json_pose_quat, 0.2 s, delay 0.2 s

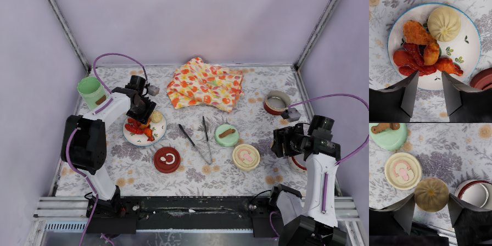R 200 -329 144, 61 21 -77, 29 -96 -3, 58. L 359 221 85, 36 -12 -93, -47 -88 -7, 42. Camera -176 19 937, 52 2 -86, 0 -100 -2
{"right": {"position": [0.200, -0.329, 0.144], "rotation": [0.066, -0.931, -0.131, -0.335], "gripper": 0.058}, "left": {"position": [0.359, 0.221, 0.085], "rotation": [0.012, 0.951, -0.244, 0.190], "gripper": 0.042}}

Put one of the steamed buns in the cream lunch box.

{"right": {"position": [0.192, -0.376, 0.132], "rotation": [0.098, -0.927, -0.187, -0.310], "gripper": 0.056}, "left": {"rotation": [0.012, 0.951, -0.244, 0.189], "gripper": 0.043}}
